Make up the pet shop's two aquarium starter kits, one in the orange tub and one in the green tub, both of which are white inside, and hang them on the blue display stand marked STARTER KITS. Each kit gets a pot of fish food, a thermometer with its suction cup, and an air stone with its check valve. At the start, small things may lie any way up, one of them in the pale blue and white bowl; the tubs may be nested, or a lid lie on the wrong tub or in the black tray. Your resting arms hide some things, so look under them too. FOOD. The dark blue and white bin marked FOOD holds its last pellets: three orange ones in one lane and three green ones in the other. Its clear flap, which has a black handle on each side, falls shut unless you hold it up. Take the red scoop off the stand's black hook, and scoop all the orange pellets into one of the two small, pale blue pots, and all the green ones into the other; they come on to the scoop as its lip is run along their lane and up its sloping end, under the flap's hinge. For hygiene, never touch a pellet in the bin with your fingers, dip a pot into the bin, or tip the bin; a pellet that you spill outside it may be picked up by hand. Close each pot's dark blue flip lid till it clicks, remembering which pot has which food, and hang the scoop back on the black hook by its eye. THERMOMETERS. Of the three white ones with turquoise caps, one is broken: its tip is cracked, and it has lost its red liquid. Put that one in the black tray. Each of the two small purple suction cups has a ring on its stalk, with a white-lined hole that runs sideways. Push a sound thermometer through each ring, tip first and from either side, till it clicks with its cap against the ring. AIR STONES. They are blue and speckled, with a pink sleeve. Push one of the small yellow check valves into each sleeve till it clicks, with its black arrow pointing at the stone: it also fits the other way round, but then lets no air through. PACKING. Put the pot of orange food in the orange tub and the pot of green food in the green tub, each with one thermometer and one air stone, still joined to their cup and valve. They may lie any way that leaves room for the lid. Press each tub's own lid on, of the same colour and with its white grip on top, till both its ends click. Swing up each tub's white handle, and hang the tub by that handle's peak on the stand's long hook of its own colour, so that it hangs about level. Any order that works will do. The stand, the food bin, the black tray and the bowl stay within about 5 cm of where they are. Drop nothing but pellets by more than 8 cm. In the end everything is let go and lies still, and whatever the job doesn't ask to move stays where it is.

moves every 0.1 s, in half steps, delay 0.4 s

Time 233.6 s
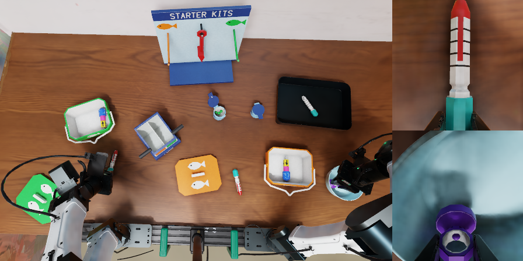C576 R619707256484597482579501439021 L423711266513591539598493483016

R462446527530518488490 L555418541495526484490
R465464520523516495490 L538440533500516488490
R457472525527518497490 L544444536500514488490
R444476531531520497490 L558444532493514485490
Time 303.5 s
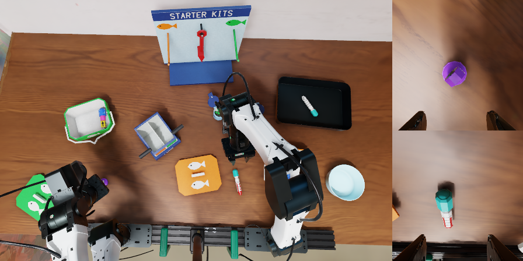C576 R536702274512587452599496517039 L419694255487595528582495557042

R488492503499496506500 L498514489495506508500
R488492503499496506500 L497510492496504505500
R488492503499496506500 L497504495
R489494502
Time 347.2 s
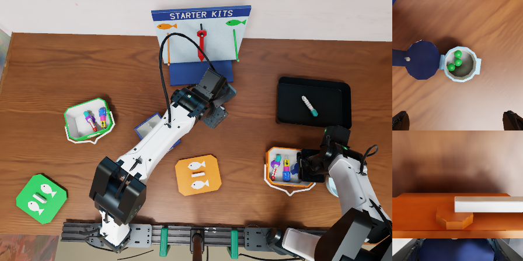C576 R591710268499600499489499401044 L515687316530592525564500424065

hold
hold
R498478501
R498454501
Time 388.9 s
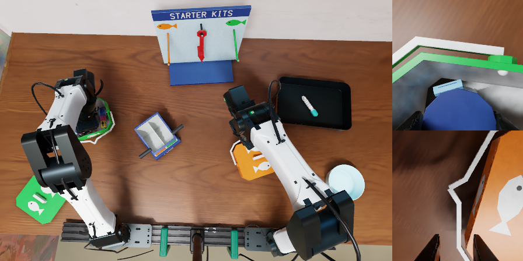C576 R542690296518598511552500415020 L395708305456587477455501589045

L498498501502500499514
L498498501502500499509
L500500500500500500507
hold
hold
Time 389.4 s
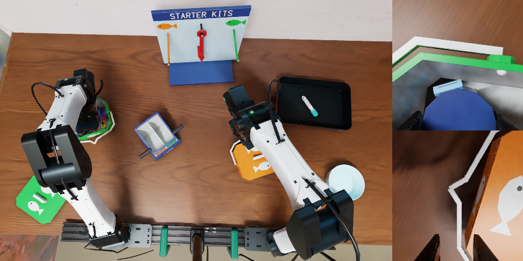C576 R542690296518598511552500415020 L395707305456587477455501589045

hold
hold
R500512500 L500476500
R501524502 L500454500
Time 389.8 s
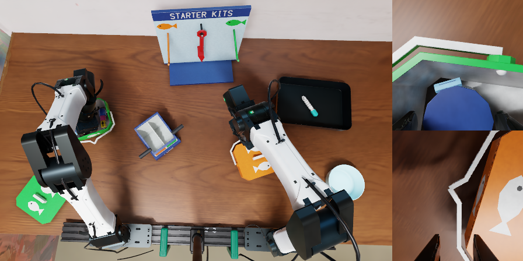C576 R542690296518598511552500415020 L395707305456587477455501589054

R502538499 L499432498
R503552493 L498418497504502500500
R507556486494500499500 L488410484507510496500
R509554485493500497500 L479404471509516492500
R509544487 L474412448505526485476
R509540487 L466434422499532479476
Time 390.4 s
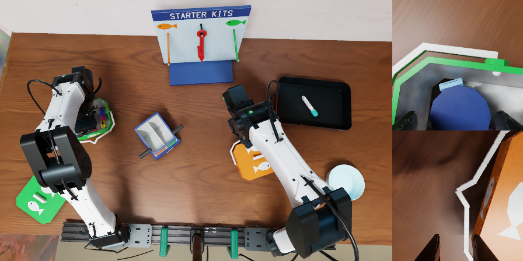C576 R542692298517598513552502415020 L395703305456586474455504589054

R509534487 L473460425496532479489
R510532486 L478470424494538475500
R510532486 L479476423493542474500
R510528486 L485480436495536477500
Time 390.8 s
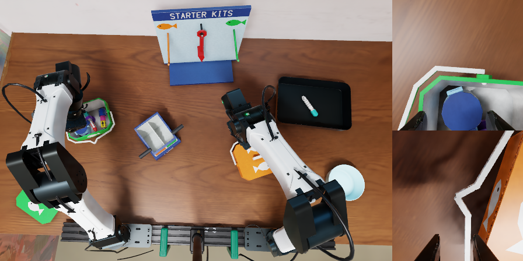C576 R542698298517598512552501415020 L392690301456588482461500592035

R510528486 L484482434498538478500
R511528488 L482488428498542475500
R511526488 L486490430497538476500
R511522488 L484492430498542475500
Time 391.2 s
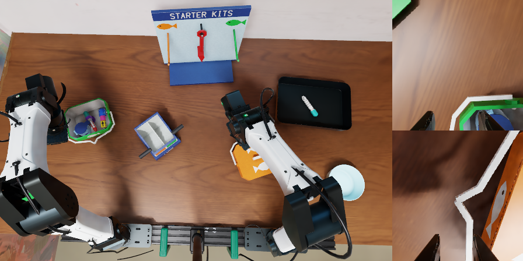C576 R542701298518598512552501415020 L386685290462591486475505597030

R511518488 L485498429500548474500
R511518488 L491502442500540478500
R511516488 L491504442500542478500
R511516488 L491510437502544477500
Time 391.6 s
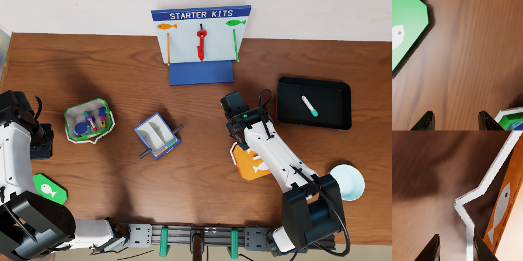C576 R542703298518598512552501415020 L380682280468594490490507599030

R508512490 L491510437502540477500
R506510491 L491514437503542479500
R507510488 L489518438504546476500
R507510488 L493520441505542478500
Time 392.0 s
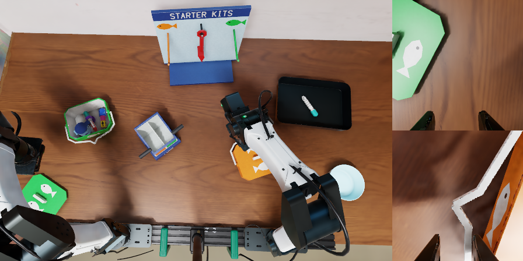C576 R542704298518598512553501415020 L375683270476597493507509599030

R505506492 L493524445506542480500
L498532452505542478500
L498534456506538480500
L503532467504532481500
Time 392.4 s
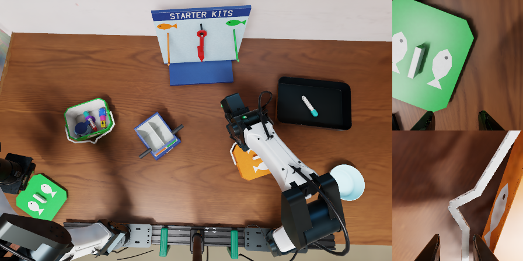C576 R542705297518598511553500415020 L370685259485599494522509597030

L505532475505528482500
L509530480505522485500
L507528481506518487500
L509526485506516487500
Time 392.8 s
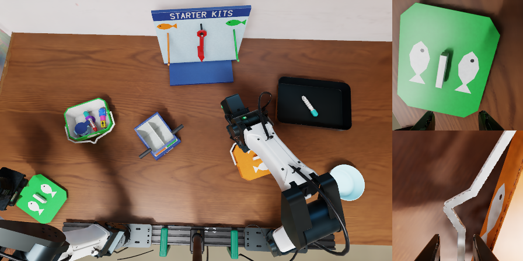C576 R542705296518598511553499415020 L366688250491600496537507593030

L511526484506514487500
L512526485506512487500
L510524486506510487500
L511524488506510487500
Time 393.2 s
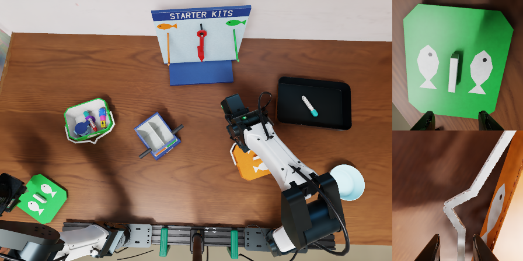C576 R542705296518598511553499415020 L364690247494600497545506589030

L512520492505508490500
L512514497507506493500
L513512499507504493500
L516512499507502493500
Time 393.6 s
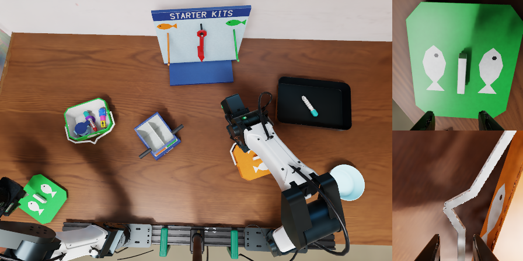C576 R542705296518598511553500415020 L363692245497600497550504587030

L516510499507502493500
L516512499506502491500
L512508500506502494500
L508504502
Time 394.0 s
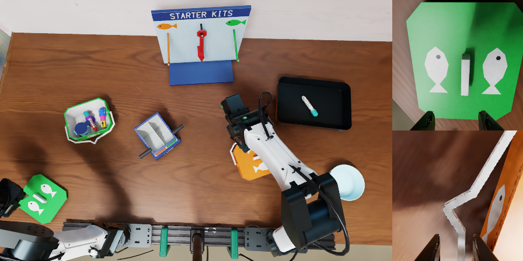C576 R543705296518598511553500415020 L363693244498600496552504585030

L507502500
hold
hold
hold
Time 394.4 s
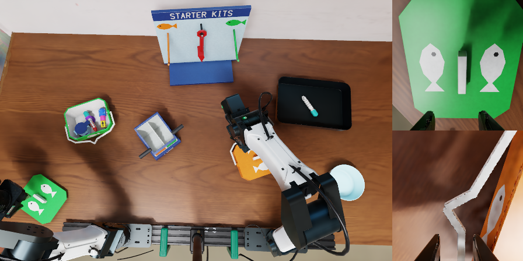C576 R543705296518598511553500415020 L364695244501600499553501585030

hold
hold
hold
hold
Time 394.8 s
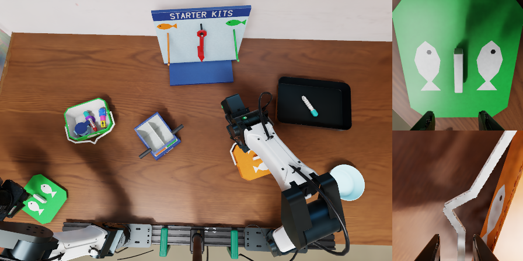C576 R543705296518598511553500415020 L365695244502600499553499584030

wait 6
R498500501501500502480
R498500501501500502480
R498496504501500502495
R496496505
R496496505
R496496505
R497490502510500505497 L498516501
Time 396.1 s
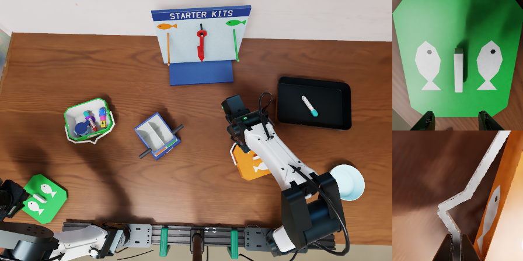C576 R543706296519598510553499415005 L365695244502600500553499585030

R500482500520500509497 L497532502
R501474497531500511497 L498550501
R500470496536500512497 L503564501500498496500
R500468493540500515497 L506572498497498492500
R502466492542500514497 L512574497495498489500
R502468489542500514497 L512564497495498489500
R503470486541500512497 L511554498496498491500
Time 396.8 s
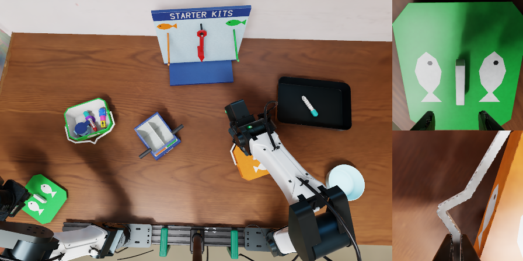C576 R543704296515597519552509415005 L364698244498600501554500584030

R504470483541500512497 L509540499497498492500
R505472482543500511497 L509528499497498492500
R507474481543500511497 L509522499497498492500
R508474479543502511497 L507520500497498492500
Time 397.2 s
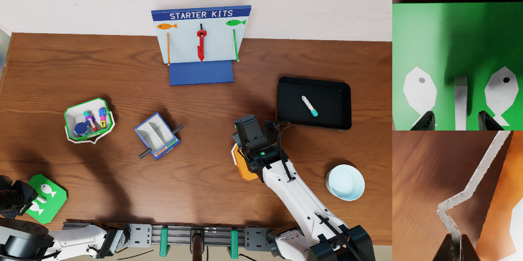C576 R544698295505589546550538422005 L363707244498600501554500584030

R507478477541502509497 L507520500497498492500
R505480475540502510497 L507520500497498492500
R509482473540502510497 L504516500
R509482473543502511497 L501508502
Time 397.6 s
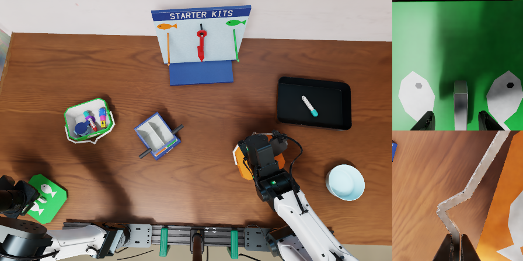C576 R545692292498574568545561435005 L364709244499600501554500584030

R509474473540502510497
R509468473537502510497
R506450480531502508497
R503432486530502507497
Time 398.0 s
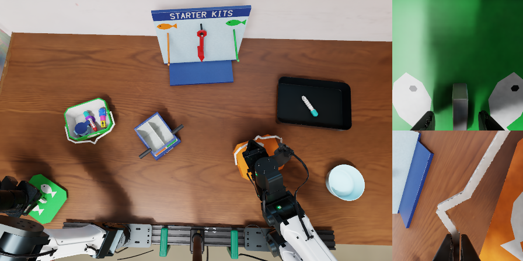C576 R546688289493553584539579453005 L365711244502600500553499585030

R485416507529504508497 L497498502
R474416522527508504497 L498498501
R459422540522512505497 L497496502
R454412558520516506497 L497496502
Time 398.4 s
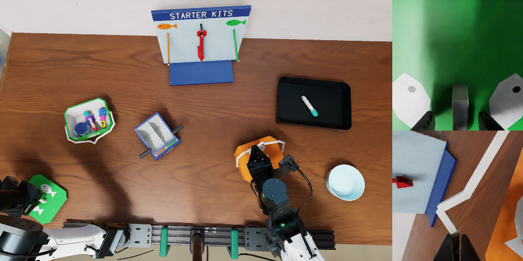C576 R548684284490537593534589469005 L365712244502600500553499585030

R462418553519516507497 L497496502
R461420554520518509497 L497496502
R454422558520520509497 L497496502
R451424557518518510497
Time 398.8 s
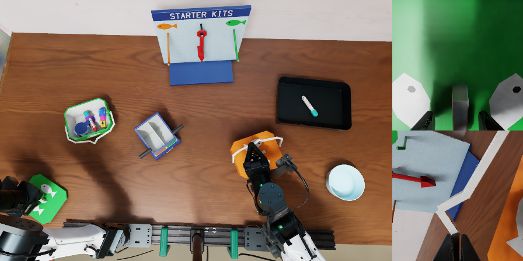C576 R542678286490528595534591476005 L365712244502600499552499585030

R450424556519518511497
R447424558521520510497
R446430553518518510497
R445432552518518510497
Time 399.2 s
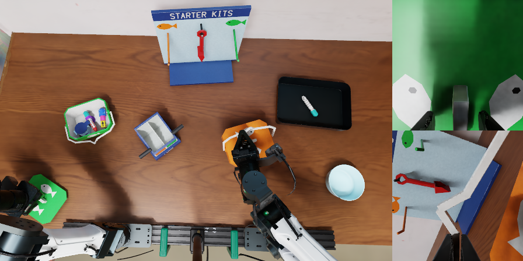C576 R535671294495524597533592479005 L364711244502600500553499585030

R444430553518520510497
R448436545518518510497
R445438545518518510497
R441442545520520509497
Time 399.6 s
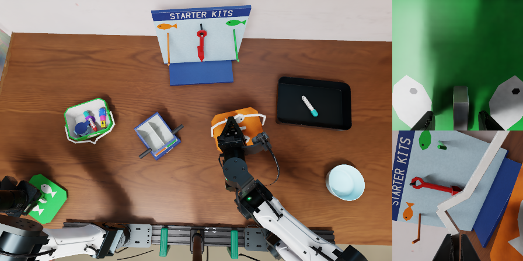C576 R527666302500520598532593481005 L364711244502600500553499585030

R440446543520518509497
R433454540519520507497
R432460541519522504497
R433466536517522504497
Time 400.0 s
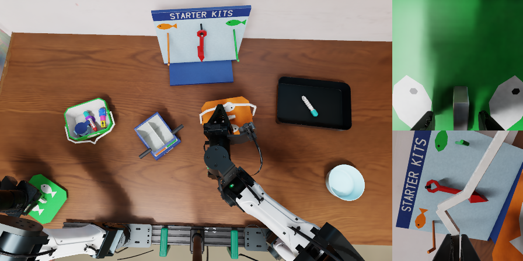C576 R519661309507515599529594484005 L364711244502600500553499585030

R432474532515522502497
R431476533517524501497
R440480524515520502497
R437492524509520499497
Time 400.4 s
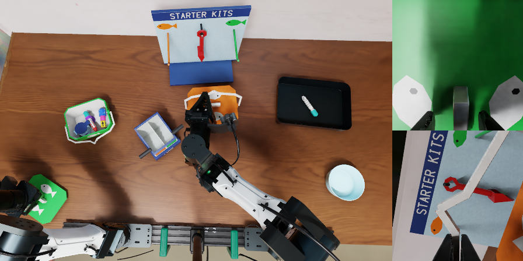C576 R507658318515506599526596490005 L364711244502600500553499585030

R435496528509522499497
R432494527508518502497
R435502525504512500497
R441502523503508501497
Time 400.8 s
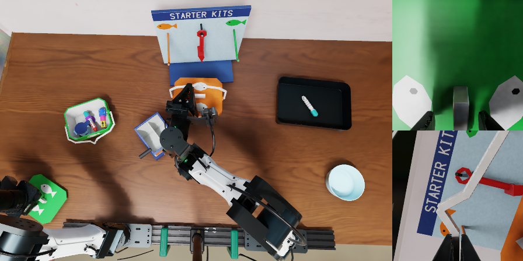C576 R497657324523499597524597495005 L364711244502600500553499585030

R447500525503506501497
R453500519
R456500514
R462498510
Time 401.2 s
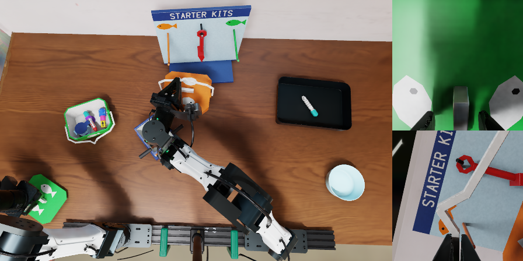C576 R488660330533496594525597496005 L364711244502600500553499585030

R462496508
R466494505
R466494505
R468494506
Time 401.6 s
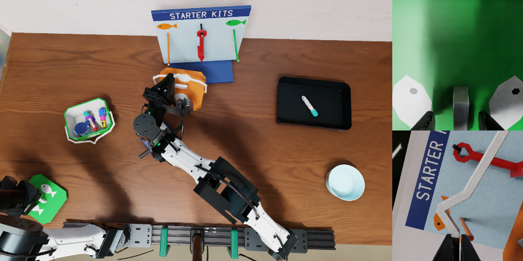C576 R483663334536496593525597495005 L364711244502600500553499585030

R468494506
R469494503
R472492501
R477488498
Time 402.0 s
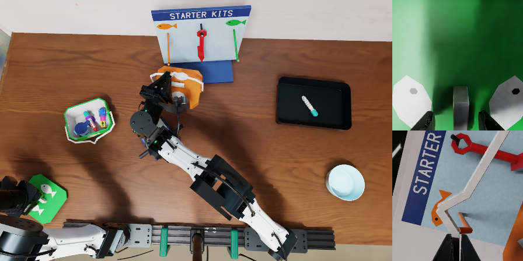C576 R481664336537496593525597495005 L364711244502600500553499585030

R479486497
R479486497
R479486497
R481486496
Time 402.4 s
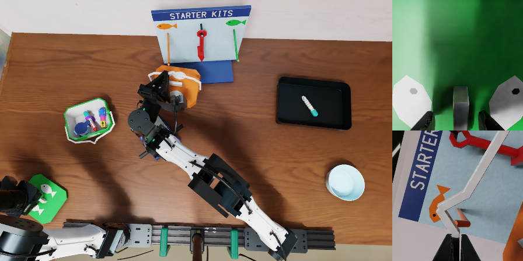C576 R479665338537496593525597495005 L364711244502600500553499585030

R482490495
R487494494
R491498497
hold
hold
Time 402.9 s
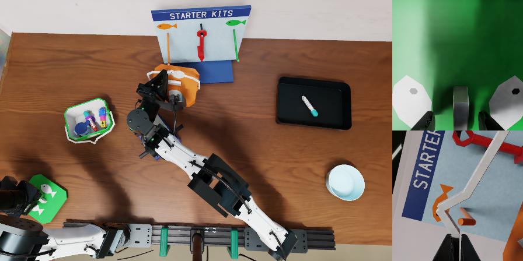C576 R478664338537495593525597495005 L364711244502600500553499585030

hold
hold
hold
L500500500500500500470
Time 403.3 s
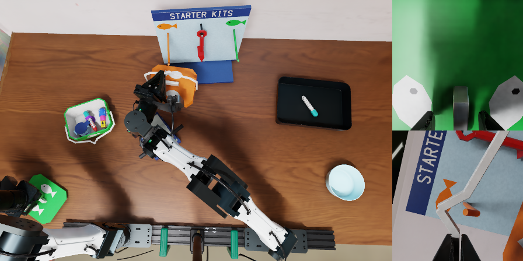C576 R476664337535495593525597496005 L364711244502600500553499585030

L500500500500500500469
L500500500500500500491
L502502499500500500492
L502502499500500500492
hold
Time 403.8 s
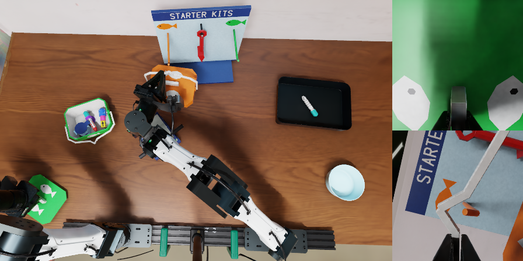C576 R476664337535495593525597496005 L364711244502600500553499585009

R499500510 L502478499
R496500519 L502456499
R493500530 L498434508500498504492
R493502538 L491418520504496509492
R498502542 L500422540505486511492
R504502543 L514436562504478509492
R506500532 L514460551503480508492
